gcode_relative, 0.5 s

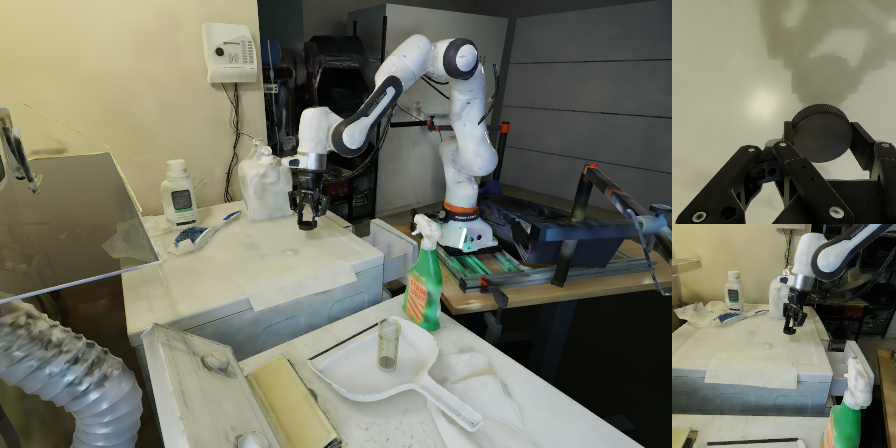R 569 135 52, 12 14 -98, -80 59 -1, 50. Camera 618 1159 482, -12 -91 -39, -99 14 -1

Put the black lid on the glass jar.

G91 G1 X-0.1 Y0.0 Z-0.5 A0.0 B0.0 C0.0 S10.1
